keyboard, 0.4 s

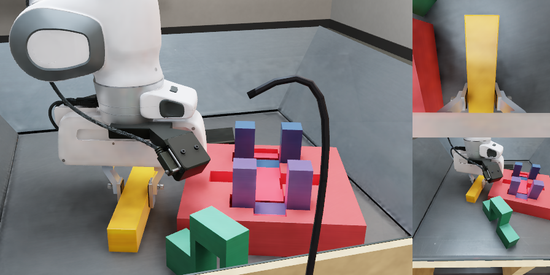R -100 368 641, 0 100 0, -100 0 5, 37. Camera 390, 0 39 92, 100 0 0

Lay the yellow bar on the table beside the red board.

> f2 z25
